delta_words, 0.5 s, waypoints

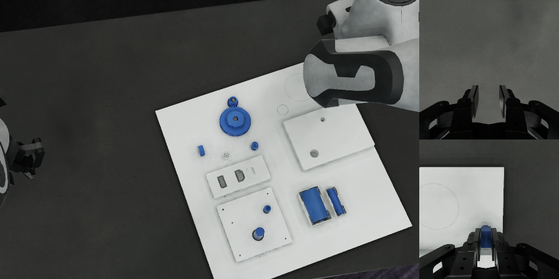R 258 966 441, 0 100 0, 94 0 34, 11. L -309 826 221, 0 100 0, 94 0 35, 26. Camera 1007, 0 95 32, 100 0 0

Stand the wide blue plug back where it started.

R left 1 down 1 away 1 tipaway 0 close 11 L right 0 open 1
